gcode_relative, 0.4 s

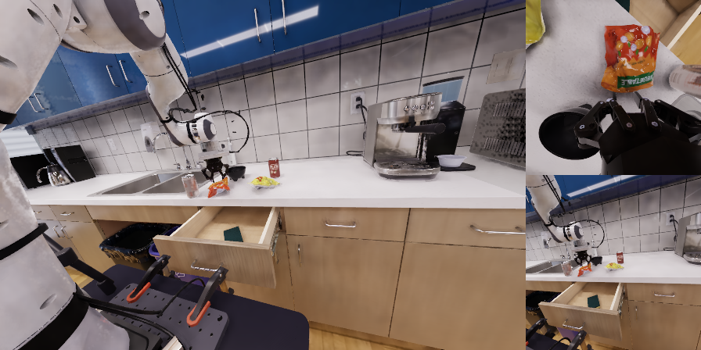R 633 146 210, -3 -2 -100, -62 79 0, 45. Camera -11 -343 464, 89 33 -30, 30 -94 -14

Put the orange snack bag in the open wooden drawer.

G91 G1 X-18.3 Y-10.3 Z-0.2 A-0.1 B0.0 C0.0 S45.3
